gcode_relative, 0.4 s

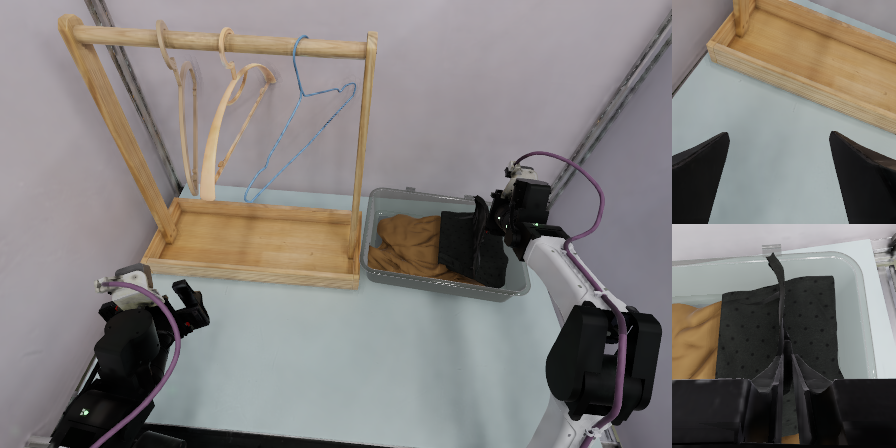R 563 -339 178, 84 -10 -53, -12 -99 -1, 8. L 252 336 217, 91 29 -29, 34 -92 17, 88. Camera -45 21 828, 65 3 -76, 8 -100 3

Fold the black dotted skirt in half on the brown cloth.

T1 G91 G1 X-3.3 Y-22.4 Z-28.1 A-0.1 B0.3 C-0.2 S0.0
